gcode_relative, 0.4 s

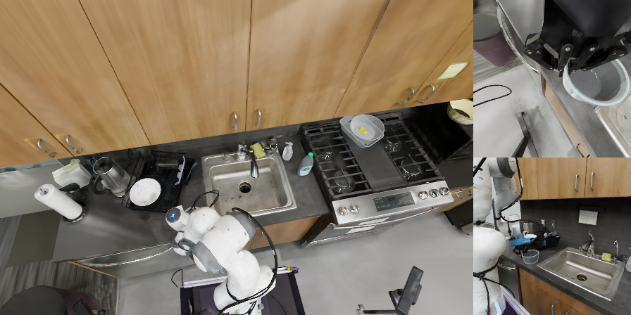R 365 254 182, 9 -4 -100, 85 -52 10, 12. Camera -89 51 1576, 54 -9 -84, -17 -99 0

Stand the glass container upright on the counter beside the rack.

G91 G1 X0.1 Y0.0 Z-0.3 A0.0 B0.0 C0.0 S0.3
